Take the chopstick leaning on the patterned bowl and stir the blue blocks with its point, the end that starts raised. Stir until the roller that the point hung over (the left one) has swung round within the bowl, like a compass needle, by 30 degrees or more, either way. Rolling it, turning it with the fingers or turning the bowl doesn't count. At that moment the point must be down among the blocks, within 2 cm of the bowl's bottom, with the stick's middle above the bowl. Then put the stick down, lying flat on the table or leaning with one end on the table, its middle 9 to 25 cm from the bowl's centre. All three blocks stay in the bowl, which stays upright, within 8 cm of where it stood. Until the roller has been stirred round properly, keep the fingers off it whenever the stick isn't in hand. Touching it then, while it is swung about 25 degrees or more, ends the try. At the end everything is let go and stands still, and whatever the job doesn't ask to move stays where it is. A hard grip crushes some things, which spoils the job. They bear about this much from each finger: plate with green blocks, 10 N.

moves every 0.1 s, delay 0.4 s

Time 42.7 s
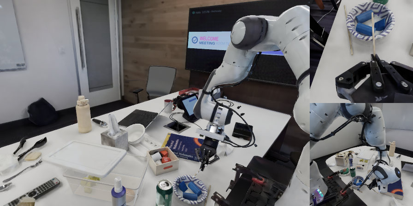C520 R559652427464577447420503560004e587494409

R498511482493499499524
R498511482493499499521
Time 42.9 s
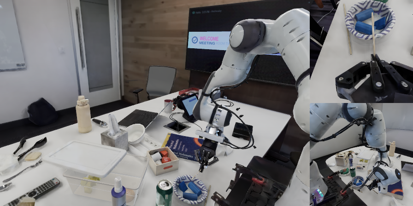C520 R559654428464576447419503559004e587496410

R498511482493499499511
R499510485493499499500
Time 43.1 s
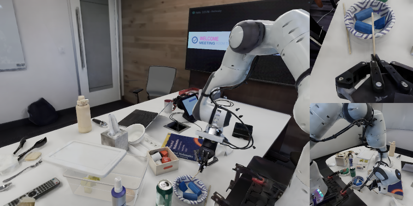C520 R558654428464576447419503559005e587497410

R500508490495499499500
R500505495497499498500
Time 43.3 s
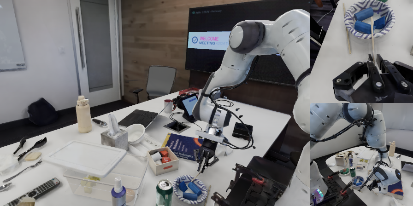C520 R558654428463576446419503559021e587497410

R501501499
R501498500
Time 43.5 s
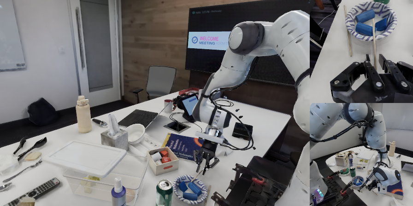C520 R558655425463574444419504559028e587498411

R502497501
R503497500
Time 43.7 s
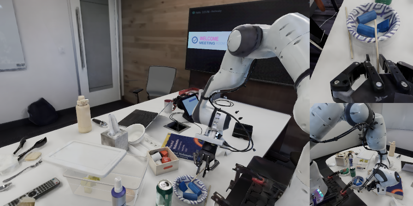C520 R557657423463573442419505558028e587500412

R503497500
R505488503500500500516
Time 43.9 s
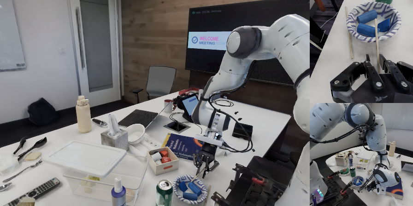C520 R557657423464573442419506558028e586501412

R506479507500500500516
R508462515501500500534
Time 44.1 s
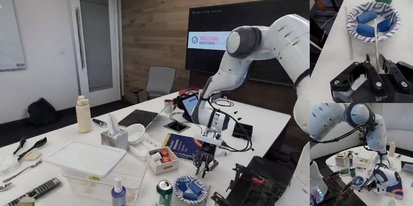C520 R557657424464573441419507558028e586501412

R510448521501501500524
R511440523501501500540
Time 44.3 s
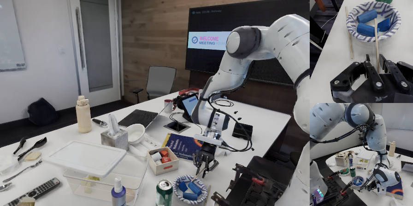C520 R557657424465573441419507558030e586501412

R511438522501501500536
R508456513501500500526
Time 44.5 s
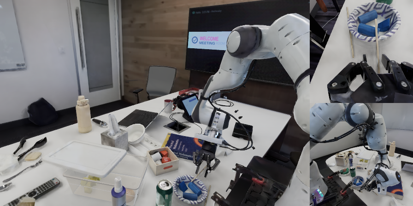C520 R559655425465573441419508557043e586500411

R504474504501500501516
R502490496500500501506
